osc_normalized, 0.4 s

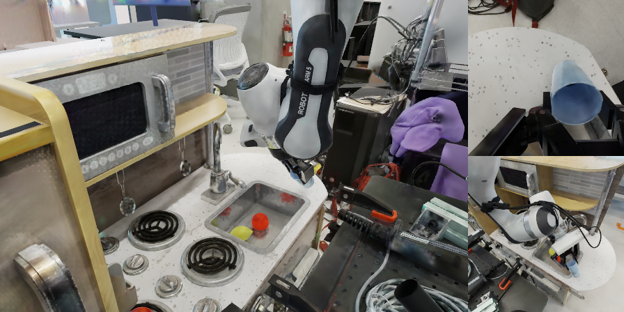R 525 -271 77, -11 -53 -84, -93 36 -10, 49. Camera 223 405 524, 53 -70 -48, -80 -61 0

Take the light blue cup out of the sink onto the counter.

[0.110, -0.126, -0.074, -0.359, 0.161, 0.200, 0.80]
